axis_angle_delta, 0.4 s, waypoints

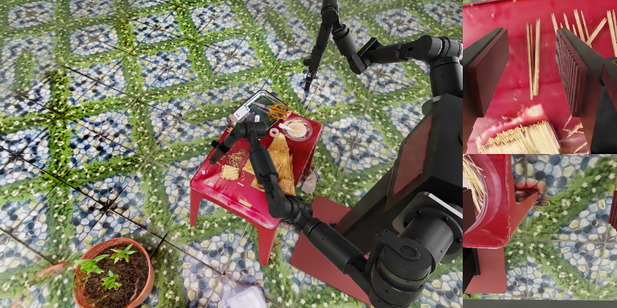R 438 -429 169, -2 2 -100, 2 -100 -2, 86. L 690 86 27, 37 -7 -93, -18 -98 1, 34. Camera 305 681 1192, 24 -48 -85, -89 -46 1

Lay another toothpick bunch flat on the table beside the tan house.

right position: 0.0 0.0 0.0
left position: -0.1 -0.2 -0.6; rotation: 0.42 0.03 -0.91 0.3; gripper: 2.4
